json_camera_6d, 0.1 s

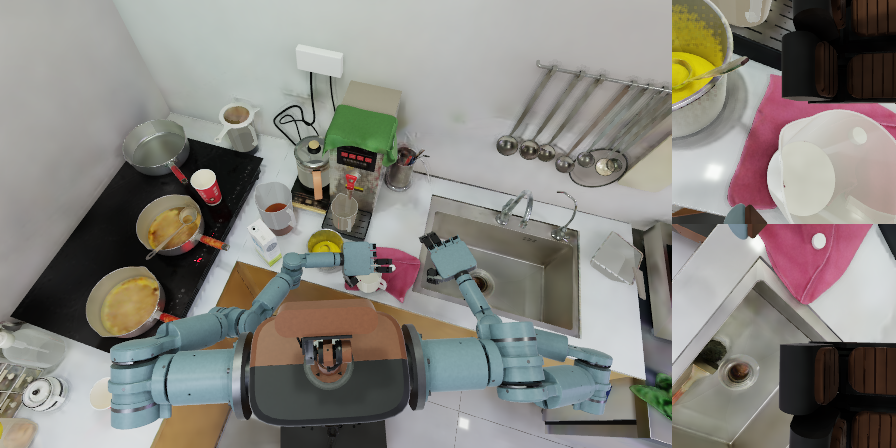R 323 131 1197, 16 49 86, -11 87 -47, 119, tips -77 -51 121, -113 -186 107, -89 -198 103, -14 -82 62, 5 -92 53. L 93 161 1295, -19 23 95, 89 -37 26, 122, tips -79 55 118, -107 191 103, -83 205 98, -12 83 62, 8 92 54. Camera 1329, 1 -48 -88
{"right": {"position": [0.323, 0.131, 1.197], "rotation": [0.981, 0.013, -0.195, -0.106, 0.874, -0.474], "gripper": 0.119, "thumb": [-0.077, -0.051, 0.121], "index": [-0.113, -0.186, 0.107], "middle": [-0.089, -0.198, 0.103], "ring": [-0.014, -0.082, 0.062], "little": [0.005, -0.092, 0.053]}, "left": {"position": [0.093, 0.161, 1.295], "rotation": [-0.415, -0.900, 0.133, 0.890, -0.371, 0.265], "gripper": 0.122, "thumb": [-0.079, 0.055, 0.118], "index": [-0.107, 0.191, 0.103], "middle": [-0.083, 0.205, 0.098], "ring": [-0.012, 0.083, 0.062], "little": [0.008, 0.092, 0.054]}}

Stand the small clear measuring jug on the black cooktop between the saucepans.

{"right": {"position": [0.323, 0.131, 1.197], "rotation": [0.981, 0.012, -0.195, -0.105, 0.874, -0.474], "gripper": 0.122, "thumb": [-0.077, -0.052, 0.121], "index": [-0.113, -0.185, 0.108], "middle": [-0.088, -0.197, 0.104], "ring": [-0.014, -0.082, 0.062], "little": [0.005, -0.092, 0.053]}, "left": {"position": [0.094, 0.167, 1.306], "rotation": [-0.415, -0.899, 0.136, 0.890, -0.371, 0.265], "gripper": 0.114, "thumb": [-0.078, 0.057, 0.118], "index": [-0.104, 0.186, 0.106], "middle": [-0.081, 0.200, 0.101], "ring": [-0.012, 0.083, 0.062], "little": [0.008, 0.092, 0.053]}}
